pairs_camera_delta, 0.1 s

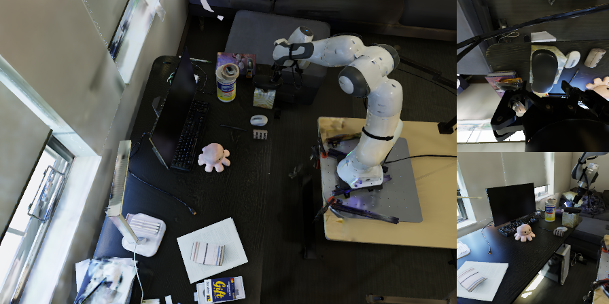R 234 -412 1657, -33 37 87, -17 88 -43, 88. Camera 1514, -1 -44 -90

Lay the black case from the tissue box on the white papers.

position x=-2 y=+6 z=+5 rotation rx=+0.0 ry=-0.1 rz=-0.2 grip=+1
